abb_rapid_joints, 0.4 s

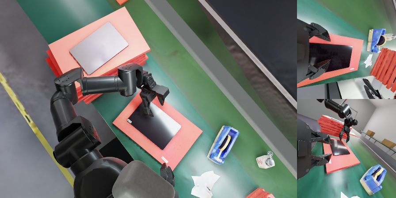R joints 51 -27 0 -144 -66 39 0, 207 -41 140, 50 72 -49, 15 -62 -77, 40. L joints -11 55 -27 -109 12 40 -66, 348 205 69, -6 -60 -79, -95 -22 24, 78. Camera 180 71 1395, 12 16 -98, 79 -61 0
T_ROB_R: MoveAbsJ [51.3,-27.4,-0.3,-143.8,-66.5,38.7,0.0], vmax, fine, tool0;
T_ROB_R: g_MoveTo 40.2;
T_ROB_L: MoveAbsJ [-10.8,55.5,-26.7,-109.3,12.0,40.4,-66.0], vmax, fine, tool0;
T_ROB_L: g_MoveTo 77.7;

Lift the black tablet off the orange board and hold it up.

T_ROB_R: MoveAbsJ [51.9,-28.5,2.2,-137.1,-70.0,40.9,6.7], vmax, fine, tool0;
T_ROB_R: g_MoveTo 39.9;
T_ROB_L: MoveAbsJ [-11.0,55.4,-26.9,-109.2,11.9,40.4,-66.0], vmax, fine, tool0;
T_ROB_L: g_MoveTo 76.5;
